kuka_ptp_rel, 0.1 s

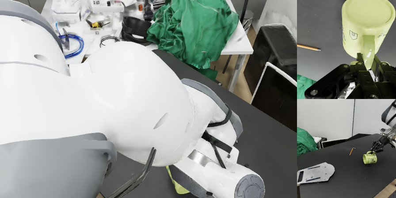R joints -56 10 33 -146 57 141 -138, 439 -73 131, 26 53 -81, -90 44 0, 18. Camera 94 -258 876, 45 46 -76, 71 -70 0

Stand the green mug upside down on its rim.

PTP_REL {A1 2.04, A2 -0.66, A3 -0.26, A4 0.25, A5 -11.62, A6 1.94, A7 9.36}
GRIP(0.0)
